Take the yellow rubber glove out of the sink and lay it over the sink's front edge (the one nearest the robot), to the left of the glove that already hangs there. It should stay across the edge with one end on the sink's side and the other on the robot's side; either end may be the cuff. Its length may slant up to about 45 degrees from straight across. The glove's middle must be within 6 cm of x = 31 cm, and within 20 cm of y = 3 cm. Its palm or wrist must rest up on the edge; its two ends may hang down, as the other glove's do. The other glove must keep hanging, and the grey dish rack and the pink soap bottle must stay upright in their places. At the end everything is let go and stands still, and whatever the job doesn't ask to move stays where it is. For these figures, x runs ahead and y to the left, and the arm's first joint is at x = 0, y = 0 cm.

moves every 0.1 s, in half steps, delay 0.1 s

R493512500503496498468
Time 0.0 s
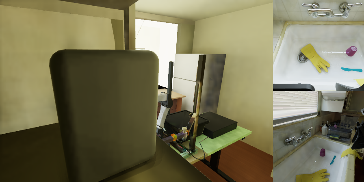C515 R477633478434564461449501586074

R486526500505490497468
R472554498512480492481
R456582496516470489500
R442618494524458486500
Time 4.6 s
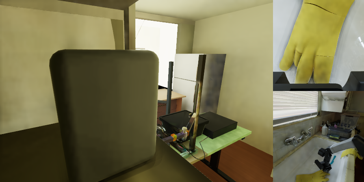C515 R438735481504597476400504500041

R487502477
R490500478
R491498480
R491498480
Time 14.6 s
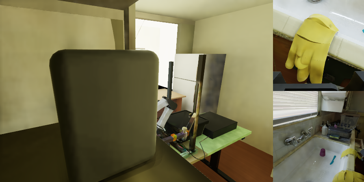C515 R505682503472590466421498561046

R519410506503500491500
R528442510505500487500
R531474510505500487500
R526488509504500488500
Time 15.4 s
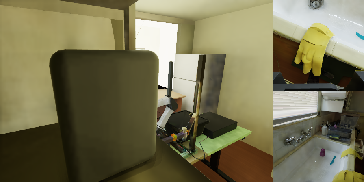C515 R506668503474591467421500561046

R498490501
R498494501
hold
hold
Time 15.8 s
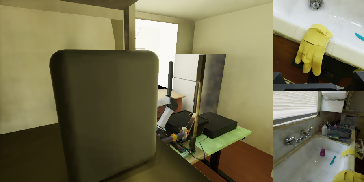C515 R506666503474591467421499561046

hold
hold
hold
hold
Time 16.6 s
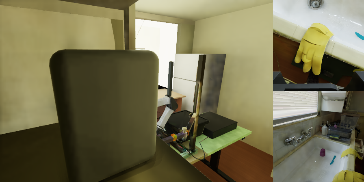C515 R506666503475591468421499561046

hold
hold
hold
hold
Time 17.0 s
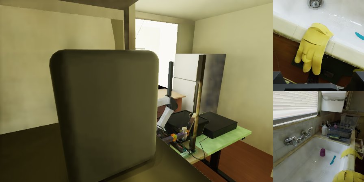C515 R506666503475591468421499561046

hold
hold
hold
hold
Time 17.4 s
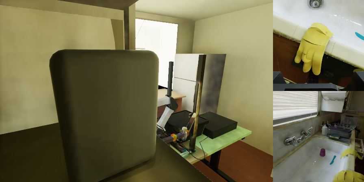C515 R506666503475591468421499561046

done
